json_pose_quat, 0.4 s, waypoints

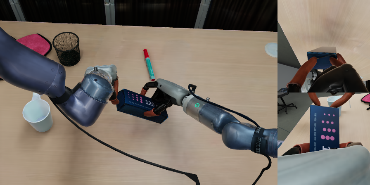R 424 -20 122, -28 86 -43, 96 23 -15, 52, tips -7 92 124, -17 135 144, -21 86 87, -36 86 75, -51 88 65. L 415 63 170, -14 -57 -81, 96 11 -25, 22, tips 24 93 113, 46 115 135, 40 78 83, 51 81 67, 66 79 55. Camera -1 -2 861, 54 0 -84, 4 -100 2
{"right": {"position": [0.424, -0.020, 0.122], "rotation": [0.457, -0.552, -0.639, -0.279], "gripper": 0.052, "thumb": [-0.007, 0.092, 0.124], "index": [-0.017, 0.135, 0.144], "middle": [-0.021, 0.086, 0.087], "ring": [-0.036, 0.086, 0.075], "little": [-0.051, 0.088, 0.065]}, "left": {"position": [0.415, 0.063, 0.170], "rotation": [0.135, 0.607, 0.732, -0.279], "gripper": 0.022, "thumb": [0.024, 0.093, 0.113], "index": [0.046, 0.115, 0.135], "middle": [0.040, 0.078, 0.083], "ring": [0.051, 0.081, 0.067], "little": [0.066, 0.079, 0.055]}}

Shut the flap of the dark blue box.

{"right": {"position": [0.424, -0.021, 0.122], "rotation": [0.457, -0.553, -0.639, -0.278], "gripper": 0.049}, "left": {"position": [0.414, 0.061, 0.165], "gripper": 0.019, "thumb": [0.024, 0.092, 0.113], "index": [0.046, 0.115, 0.136]}}
